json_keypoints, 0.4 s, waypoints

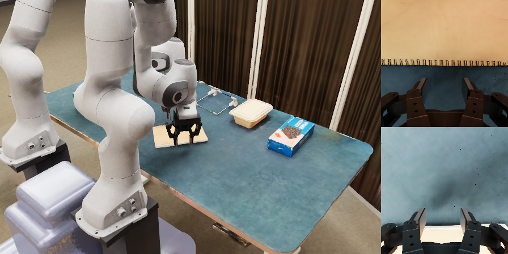R 342 -191 40, 3 4 -100, -78 63 0, 45. L 471 -32 37, -4 -4 -100, -78 62 1, 45. Camera -487 -933 807, 64 55 -53, 65 -76 0
{"right": {"points": [338.7, -196.6, 160.2, 367.8, -211.7, 40.3, 316.8, -170.8, 40.6]}, "left": {"points": [475.2, -27.3, 157.1, 444.9, -11.6, 37.5, 496.1, -52.2, 37.1]}}

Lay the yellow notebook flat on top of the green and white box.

{"right": {"points": [341.5, -192.4, 145.2, 370.5, -207.4, 25.3, 320.0, -166.7, 25.5]}, "left": {"points": [476.4, -29.0, 143.3, 446.7, -13.5, 23.7, 497.2, -53.9, 23.3]}}
